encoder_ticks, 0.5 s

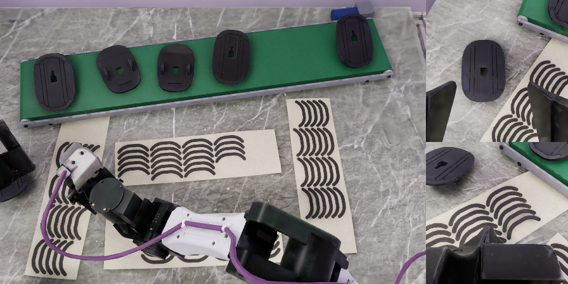R joints 69 129 78 35 14 2, 257 246 69, 56 78 -28, 82 -57 4, 0. L joints 7 51 35 -26 -18 -17, 257 380 136, 68 40 -62, 52 -85 2, 85. Camera 2 -5 863, 39 -1 -92, 3 -100 2
2829,3521,2935,2443,2203,2068,0,2132,2624,2451,1755,1841,1859,85

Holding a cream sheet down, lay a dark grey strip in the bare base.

2826,3520,2934,2442,2203,2070,0,2040,2898,2669,1568,1922,1885,32
